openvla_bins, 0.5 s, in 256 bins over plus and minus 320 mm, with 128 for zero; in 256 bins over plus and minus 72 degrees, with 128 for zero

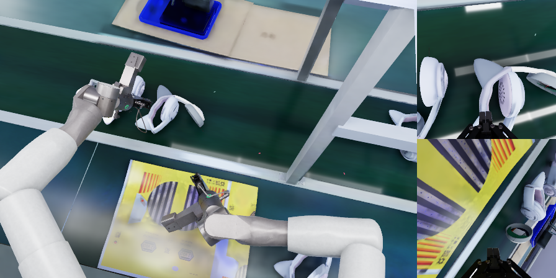R -34 120 1043, -21 -35 91, -46 -79 -41, 0. L -210 -128 1140, 30 -8 95, 90 34 -26, 0. Camera 1091, 0 -42 -91

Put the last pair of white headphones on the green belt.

201 197 116 73 186 105 0 128 128 128 128 128 128 0
